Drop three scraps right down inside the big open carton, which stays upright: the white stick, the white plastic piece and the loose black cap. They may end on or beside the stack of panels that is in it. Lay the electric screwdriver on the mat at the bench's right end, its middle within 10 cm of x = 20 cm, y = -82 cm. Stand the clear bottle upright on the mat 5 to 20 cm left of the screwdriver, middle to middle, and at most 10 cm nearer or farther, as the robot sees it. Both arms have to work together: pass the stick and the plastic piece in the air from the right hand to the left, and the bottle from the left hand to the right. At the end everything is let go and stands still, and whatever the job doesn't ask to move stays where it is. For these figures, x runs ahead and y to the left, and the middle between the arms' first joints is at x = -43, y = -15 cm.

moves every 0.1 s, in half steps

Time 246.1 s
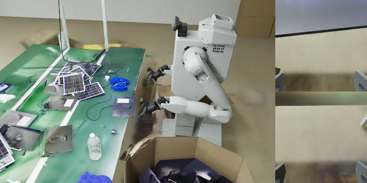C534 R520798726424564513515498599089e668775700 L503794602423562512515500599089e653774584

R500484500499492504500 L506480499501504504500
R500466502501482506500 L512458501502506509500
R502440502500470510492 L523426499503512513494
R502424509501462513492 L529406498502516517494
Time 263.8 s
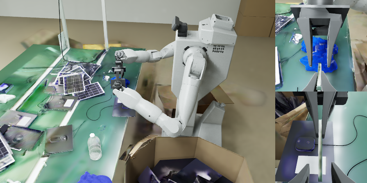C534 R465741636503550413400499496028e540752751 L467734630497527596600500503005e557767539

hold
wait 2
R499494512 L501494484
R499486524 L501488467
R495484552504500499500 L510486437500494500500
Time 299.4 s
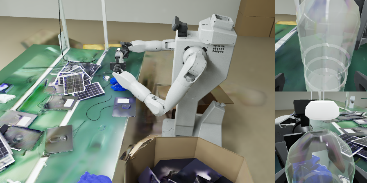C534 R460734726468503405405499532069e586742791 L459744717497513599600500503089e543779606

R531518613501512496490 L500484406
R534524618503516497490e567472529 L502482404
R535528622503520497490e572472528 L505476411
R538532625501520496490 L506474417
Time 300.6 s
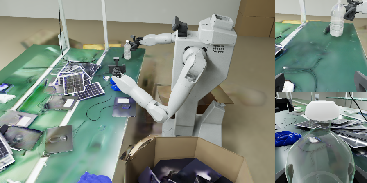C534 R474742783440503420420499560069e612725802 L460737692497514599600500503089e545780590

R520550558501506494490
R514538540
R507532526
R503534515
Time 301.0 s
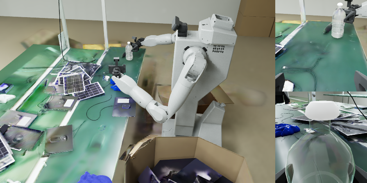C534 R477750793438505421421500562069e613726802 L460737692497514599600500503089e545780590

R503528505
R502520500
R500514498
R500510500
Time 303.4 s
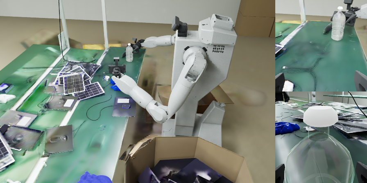C534 R478753793438504421421500562089e613729801 L460737692497514599600500503089e545780590

R530492539
R539486556
R546482561
R546482559
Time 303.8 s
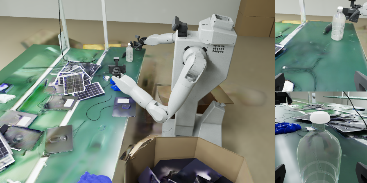C534 R486749804438503421421500562089e617724803 L460737692497514599600500503089e545780590

R542482552e519474508
R537480545e517478506
R526484530
R519498518
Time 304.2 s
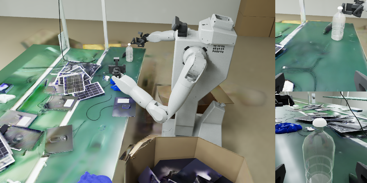C534 R492744812438504422422499562089e620719804 L460737692497514599600500503089e545780590

R508502508
R503498503
hold
hold
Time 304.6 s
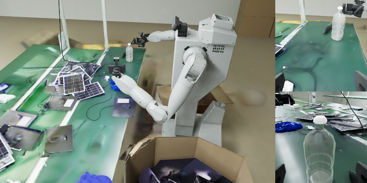C534 R493745812438504422422499562089e620719804 L460737692497514599600500503089e545780590

hold
hold
hold
hold
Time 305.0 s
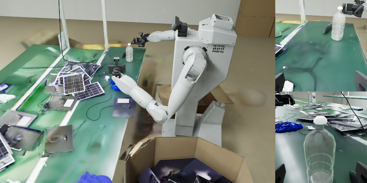C534 R493744812438504422422499562089e620719804 L460737692497514599600500503089e545780590

hold
hold
hold
hold
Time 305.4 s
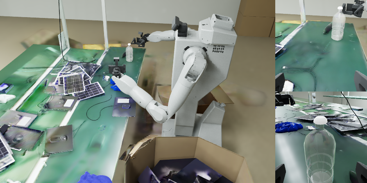C534 R493744812438504422422499562089e620719804 L460737692497514599600500503089e545780590

hold
hold
hold
hold
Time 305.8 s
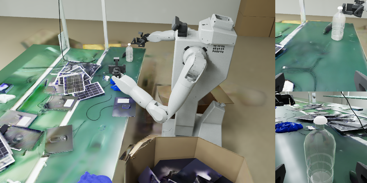C534 R493744812438504422422499562089e620719804 L460737692497514599600500503089e545780590

done
